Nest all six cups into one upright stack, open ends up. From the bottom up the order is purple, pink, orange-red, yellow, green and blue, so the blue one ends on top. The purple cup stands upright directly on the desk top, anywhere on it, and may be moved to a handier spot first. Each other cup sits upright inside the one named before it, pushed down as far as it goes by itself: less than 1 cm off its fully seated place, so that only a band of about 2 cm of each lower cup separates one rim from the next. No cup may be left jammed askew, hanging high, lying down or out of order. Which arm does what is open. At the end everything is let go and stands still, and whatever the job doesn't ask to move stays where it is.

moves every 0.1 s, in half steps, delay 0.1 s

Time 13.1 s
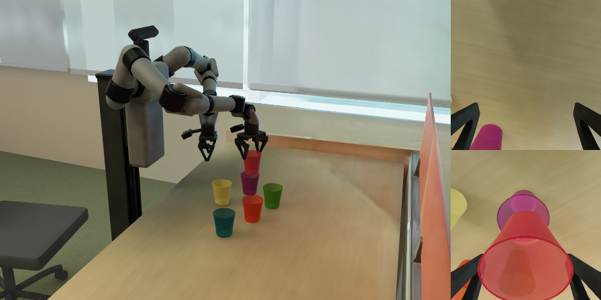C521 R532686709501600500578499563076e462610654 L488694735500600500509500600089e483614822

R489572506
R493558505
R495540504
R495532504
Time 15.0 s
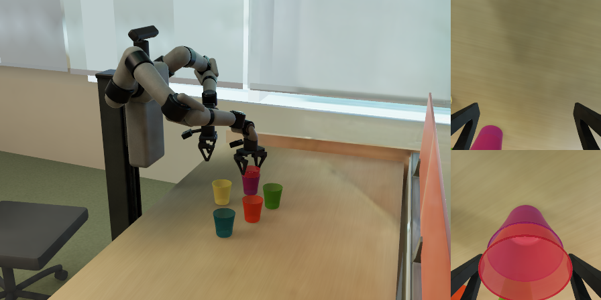C521 R531701710501600500577500563083e463618657 L488694735500600500509500600089e483614822

R499446498
R502442448500506500500
R508450397500512500500
R502478352496518501500
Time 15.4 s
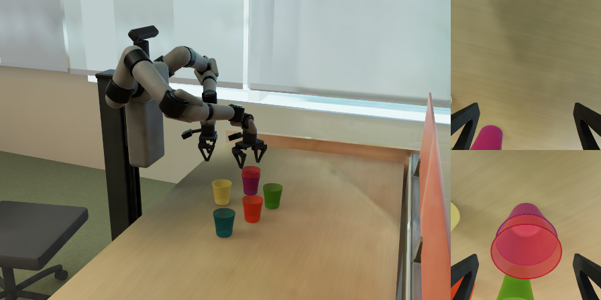C521 R530693707500600502577499563089e460614654 L488694735500600500509500600089e483614822

R498494347496522501500
R498498351500522500500
R500494353500522500500
R498496358500522500500
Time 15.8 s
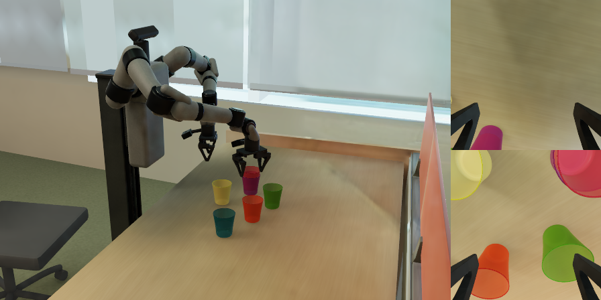C521 R530691678500600500585500553089e451609645 L488694735500600500509500600089e483614822

R498502368500520500500
R496526403500514500500
R496546433500510500500
R497548469
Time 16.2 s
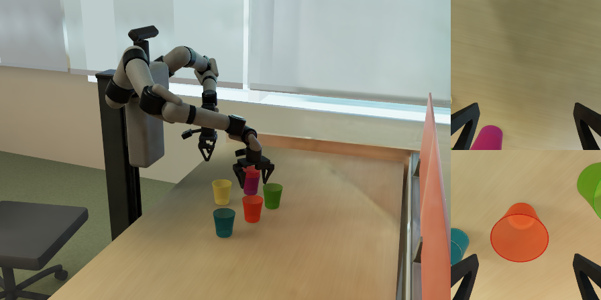C521 R530693653500600499591500542089e447608641 L488694735500600500509500600089e483614822

R500540494
R507516506
R509500507
R506494500
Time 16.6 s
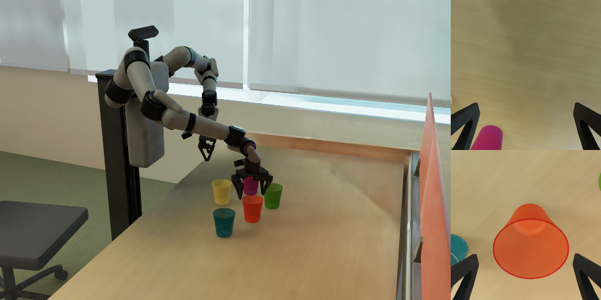C521 R529701651499600500591501541089e447612641 L488694735500600500509500600089e483614822

R506496498
R504498500
R503498501
hold
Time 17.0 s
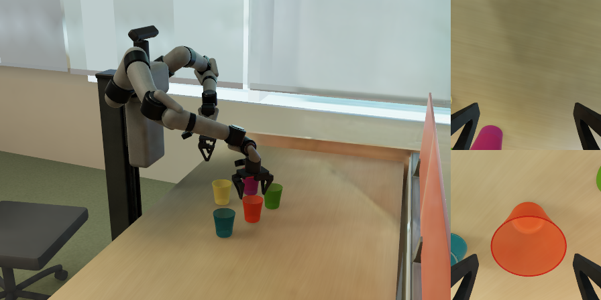C521 R529700651499600500591501541089e448612642 L488694735500600500509500600089e483614822

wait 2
R503512501
R503524503
R502532506
R498536505
R497530503
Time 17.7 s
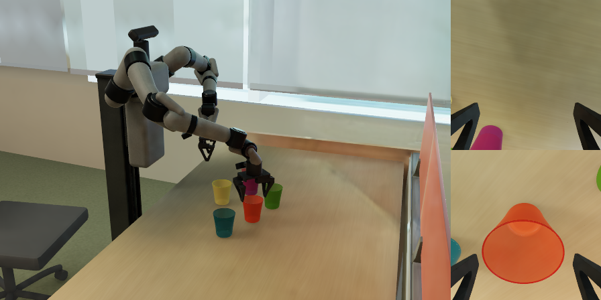C521 R530704651500600499591500541089e449614643 L488694735500600500509500600089e483614822

R497522503
R499512503
R498506501
hold
